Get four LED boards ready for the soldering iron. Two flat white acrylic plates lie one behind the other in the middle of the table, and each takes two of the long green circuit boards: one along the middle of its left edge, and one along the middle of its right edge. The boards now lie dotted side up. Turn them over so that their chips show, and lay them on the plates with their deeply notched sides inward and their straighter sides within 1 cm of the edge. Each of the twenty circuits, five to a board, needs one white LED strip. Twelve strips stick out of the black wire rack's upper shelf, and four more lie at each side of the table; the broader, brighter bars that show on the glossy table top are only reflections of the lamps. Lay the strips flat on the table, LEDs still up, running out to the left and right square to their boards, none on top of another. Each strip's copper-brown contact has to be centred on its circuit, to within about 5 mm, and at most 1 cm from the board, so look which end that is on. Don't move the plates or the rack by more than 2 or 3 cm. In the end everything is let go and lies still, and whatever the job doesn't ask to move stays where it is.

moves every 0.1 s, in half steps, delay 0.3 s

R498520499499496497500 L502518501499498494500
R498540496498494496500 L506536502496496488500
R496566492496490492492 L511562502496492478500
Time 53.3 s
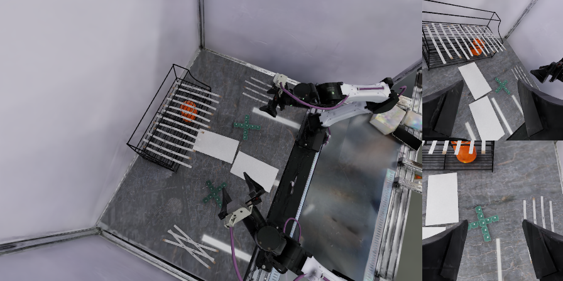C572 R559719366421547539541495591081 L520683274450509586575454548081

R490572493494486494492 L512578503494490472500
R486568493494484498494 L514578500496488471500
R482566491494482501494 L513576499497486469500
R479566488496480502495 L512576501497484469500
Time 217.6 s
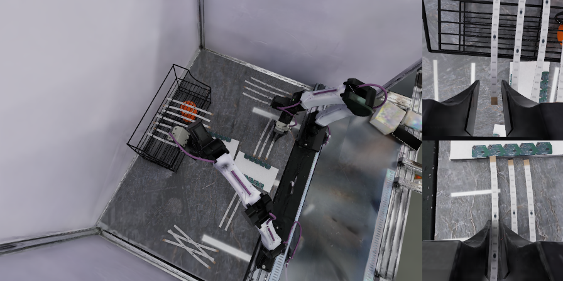C572 R582778337464553423410503544008 L477742316438576520535503594031

R494518494 L501480503507500504500
R497518491 L499474504508500506500
R498514489 L499474504508500506500
R498512489 L502474501507500504500
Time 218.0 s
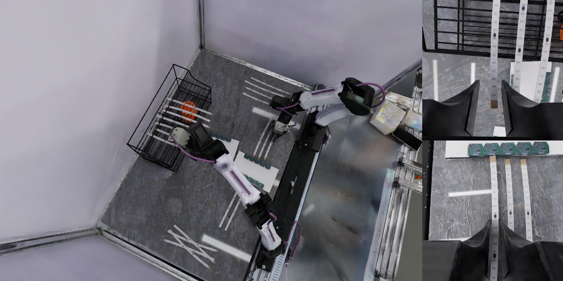C572 R581779338463553424410501544008 L477744316438576520535503594031

R498510492 L502470501507500504500
R502510494 L502468501507500504500
R503510495 L502470501507500504500
R503510495 L502470501507500504500
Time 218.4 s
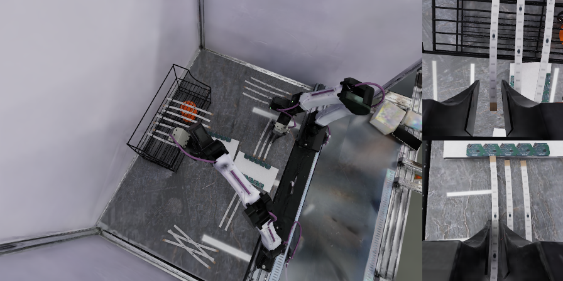C572 R580780337463553423410500543008 L477745316438576521535503594031

R505510496 L502472501505500503500
R504508498 L502480501
R503508499 L502492501
R503506499
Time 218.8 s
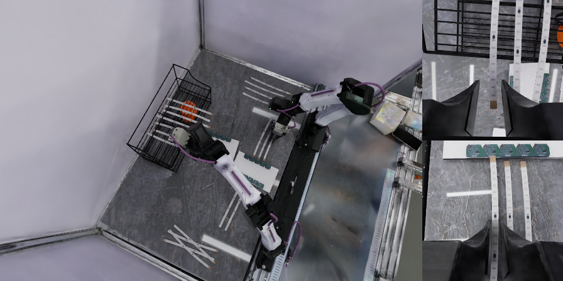C572 R580780336463552423410500543008 L477743316437575522535502594031

R502504501
hold
hold
hold
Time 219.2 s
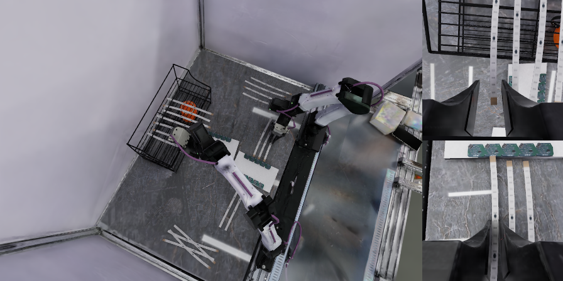C572 R580781336464553423410501543008 L477741316437574523535501594031

hold
hold
hold
hold
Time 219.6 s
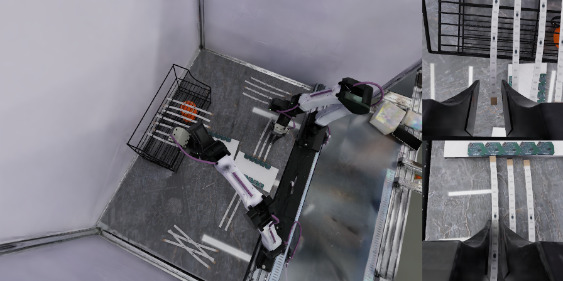C572 R580781336464553423410501543008 L477741316437574523535501594031

hold
L500506500
L500506500
L499504502500500500468
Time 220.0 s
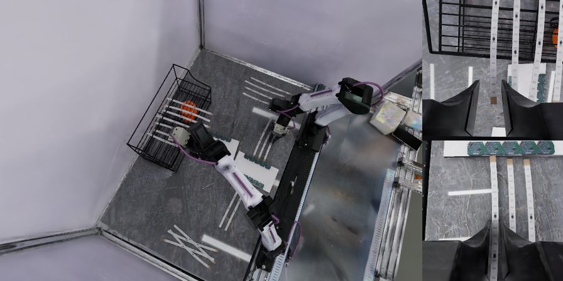C572 R580781336464553423410501543008 L477740316436574523535501594031

L499504502500500500468
L499504502500500500480
L497504501500500500492
L499504502500500500492
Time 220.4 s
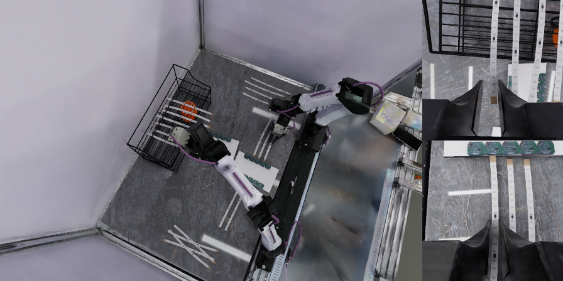C572 R580781336464553423410501543008 L477740316436574523535501594014

L499504502500500500492
L499504502
L499504502
R498498499500500500517 L499504502
R498498499500500500517 L499504502
R497498501500500500514 L499504502
L499504502
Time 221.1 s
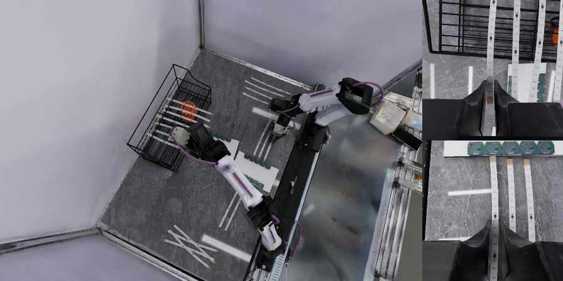C572 R580781336464553423410501543009 L477740316436574523535501594008

L499504502
L499504502
L500504500
R497496501 L507494497502500504492
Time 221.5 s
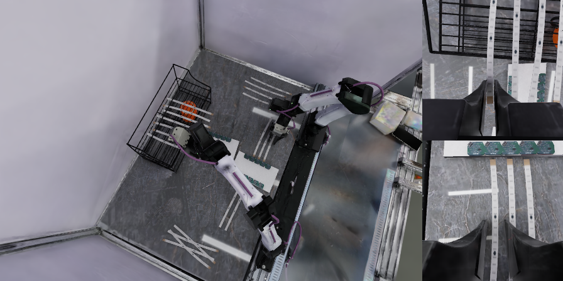C572 R580781336464553423410501543024 L477740316436574523535501594008

R497494501 L513482494503500509492
R500480500 L538474480505500518492
R500468500 L562460465508498524492
R503464499 L572456461506498523492
R500460500500508500500 L577448465508498524492
R502458501499514494500 L566448470512496529492
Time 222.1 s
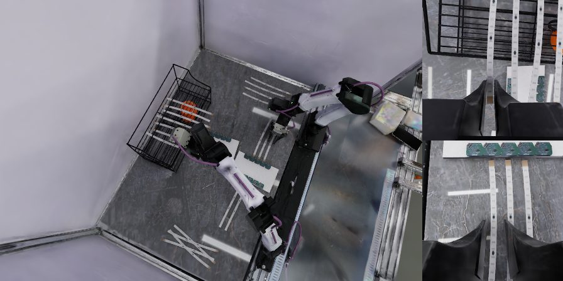C572 R580780336464553424410500543024 L478741315434571525535500594008

R499454502498520492500 L570456460512494529492
R499466502498518492500 L551460467511494524492
R496466502498524489500 L551454471515496524492
R492466504499532487500 L554456469516496523492
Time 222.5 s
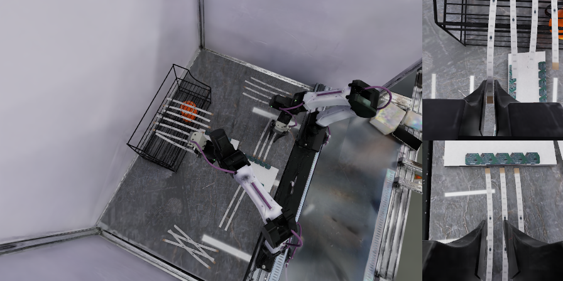C572 R579774337460553425411498546024 L491738310428564527538503593008

R488462507501534488500 L563470460512498522492
R478452512501544488500 L575466466513506521492
R470446516502550487500 L574464468513512521492
R473458515501542491500 L551472471509508516492
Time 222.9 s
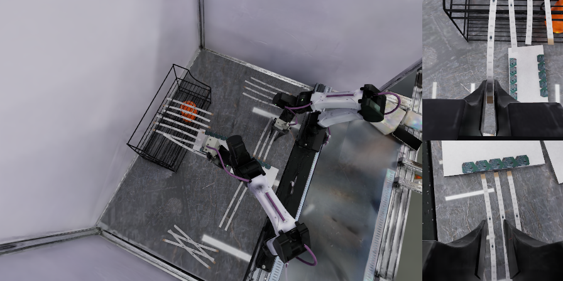C572 R578768337454555430417501555024 L501735306424557531539503592008

R469452518501546491505 L547478476506518513492
R466452523501552491505 L546484482502526511492
R453440527504558491506 L555498482497540508492
R441432530504562493500 L565496488497550505492
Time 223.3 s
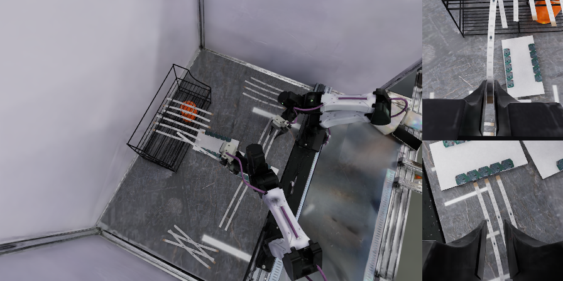C572 R576761338446558439428504569024 L513731302423549540546501589008

R428434536504562493500 L567494497498556503492
R417440541504564493500 L568500502496560502492
R435460536502550497500 L554506505496546499492
R429466537503546499500 L547514510496544499492
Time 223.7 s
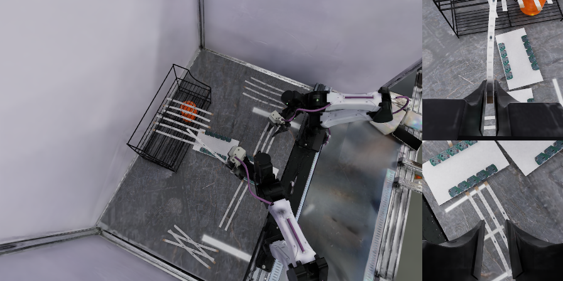C572 R571753340437562453445506583030 L520730299428547551559502580008

R425462536504542501500 L543520514496544499492
R421450531506536506500 L540522512496542499492
R410450531504536508500 L535522516496542499492
R412458535506536506500 L529520522497540501492
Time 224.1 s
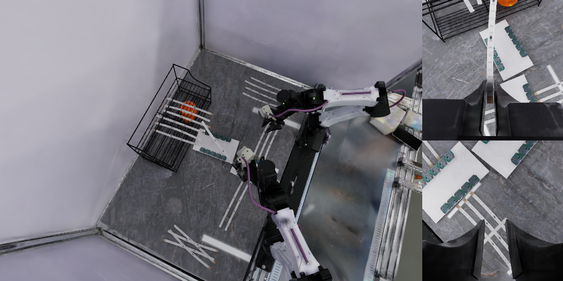C572 R562749344434568469465509593030 L526730300441548565575503566008

R405456535504536505500 L522524524497540501492
R397454535504534508500 L519534529496540499492
R400454534504534508500 L514544536494540498492
R401458533506532506500 L515552539494540498492
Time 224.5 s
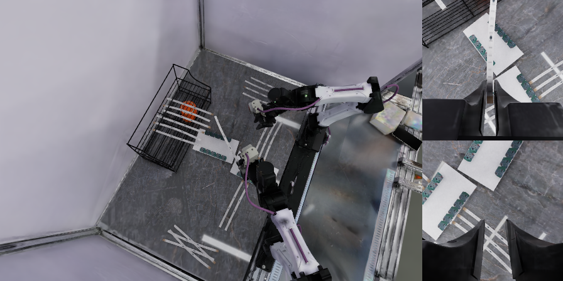C572 R551744347432571479479508597030 L531733302455551573586504551008

R425464527506526506500 L513540531497532498492
R427468526504526505500 L510540536498532499492
R428472529503528502500 L505542542498534499492
R412466530503530502500 L502552552497538498492
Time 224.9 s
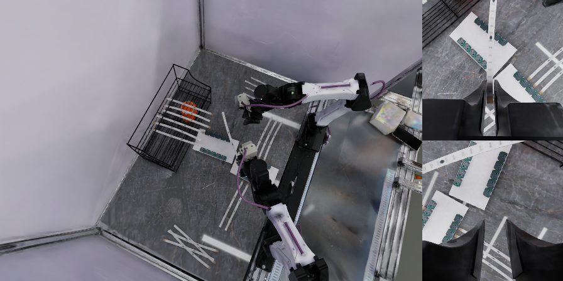C572 R536739351430571490492506599030 L532739307467554578593504536008

R433474525503526502500 L501538542498530499492
R437480525504528501500 L499526552503532499492
R437482525506532499500 L493512568506534502492
R418478529507536500500 L486520582506538502492
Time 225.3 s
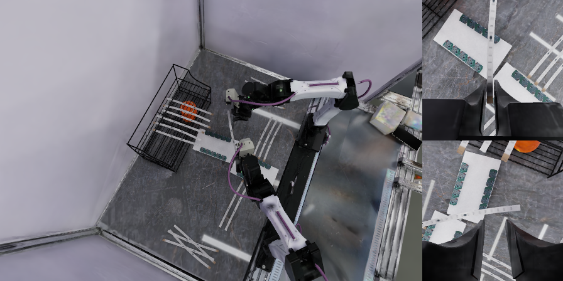C572 R524736354430572497502506600030 L532749312479559578597503523008

R440486525506530502500 L488516562506530502492
R448494528506532499500 L491522557504530501492
R449492529507534497500 L492520559506532499492
R427484530506540499500 L487526578506536499492
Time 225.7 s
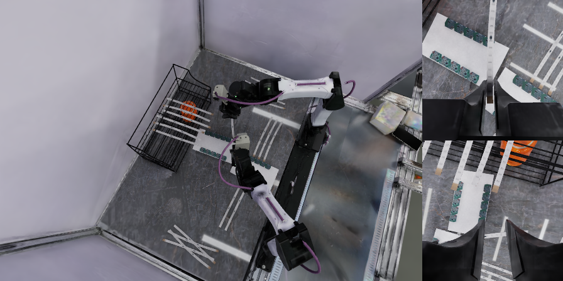C572 R513734357432573506514504599030 L531756320491562578599502510008

R443492524506532499500 L489524560506530499492
R464502522505528496500 L493530553503532499492
R482500519505524496500 L497522548503530499492
R479488517506522502500 L492518555503530499492
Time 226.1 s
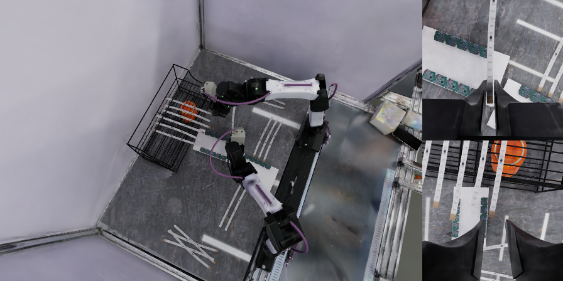C572 R503733360435574516526503596030 L528763328501563578600500498008

R477488516506520502500 L495524543499528497492
R484494513506518502500 L501526527496524495492
R488496511506514502500 L506516513497518493492
R496496509506510502500 L505510511499516494492
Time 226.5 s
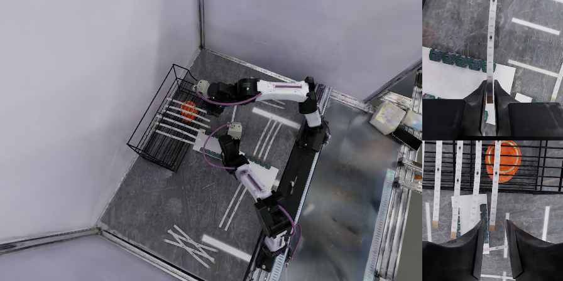C572 R499734361438576521535502594030 L526768337509562578599501487008

R496492509505508503500 L505508511499516494492
R493488507506508506500 L501508513499514494492
R493488507506508506500 L502510511499514494492
R492490509506506506500 L504512508497512493492
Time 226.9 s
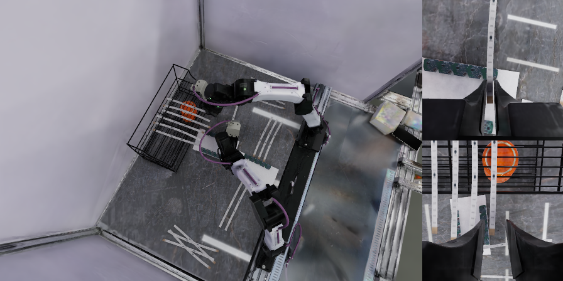C572 R498734362441577524538501592030 L526772340515564576598501480008

R491490506506506506500 L504510508497512493492
R492492504504504505500 L503508509499512494492
R492492502502502504500 L505504503499510494492
R492494502 L506502499499510494492
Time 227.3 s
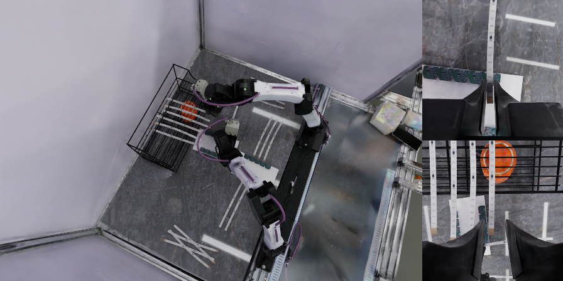C572 R498734362441577526540500592030 L525774342518564575597500476008

R494496501 L507498497499508494492
L506496499499506494492
L507496497499506494492
L505498496499506494492
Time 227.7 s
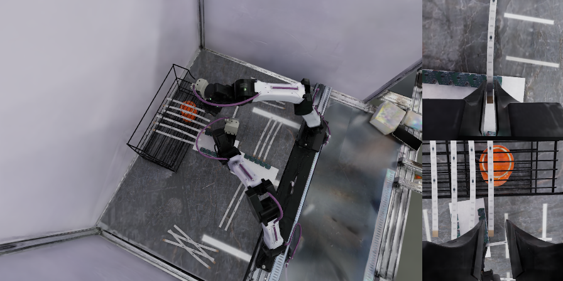C572 R497733363440575528541499591030 L525775344520564574597500474008

L505498496499504494492
L504500498
hold
hold
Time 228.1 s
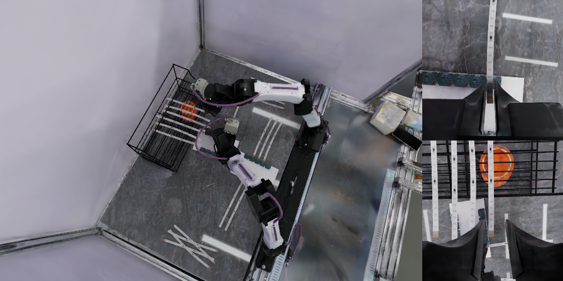C572 R497733363440575528541499591030 L525775344522564574596499473008

hold
hold
hold
hold
